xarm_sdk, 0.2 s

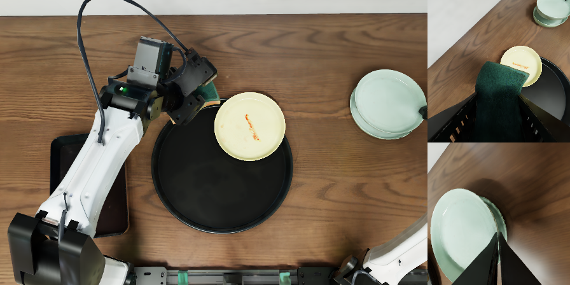R 415 -501 56, 52 15 -84, -32 -88 -36, 4. L 384 84 205, 43 -44 -79, -77 -64 -7, 53. Camera 29 38 894, 34 1 -94, 0 -100 -1
right.set_servo_cartesian([414.9, -501.2, 56.3, -157.0, -23.8, -30.0])
right.set_gripper_position(34)
left.set_servo_cartesian([384.3, 84.5, 205.1, -175.1, -37.6, -53.3])
left.set_gripper_position(486)

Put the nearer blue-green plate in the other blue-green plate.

right.set_servo_cartesian([413.3, -501.4, 40.0, -156.9, -22.9, -29.8])
right.set_gripper_position(0)
left.set_servo_cartesian([384.3, 84.2, 205.3, -175.2, -37.7, -53.3])
left.set_gripper_position(122)
